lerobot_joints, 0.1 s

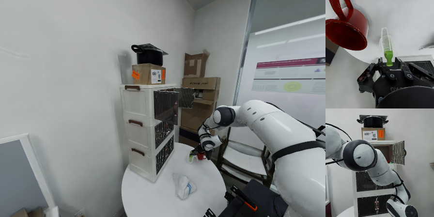R joints -29 66 0 -86 90 147 -136, 649 -265 112, 62 29 -73, -42 91 0, 50. Camera 71 404 831, 84 -48 -26, -50 -87 -2
{"j1.pos": -29.1, "j2.pos": 66.5, "j3.pos": 0.5, "j4.pos": -86.0, "j5.pos": 90.1, "j6.pos": 146.6, "j7.pos": -136.4, "grip.pos": 57}

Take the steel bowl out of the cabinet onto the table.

{"j1.pos": -29.9, "j2.pos": 60.2, "j3.pos": 0.1, "j4.pos": -92.5, "j5.pos": 90.1, "j6.pos": 145.5, "j7.pos": -136.7, "grip.pos": 54}
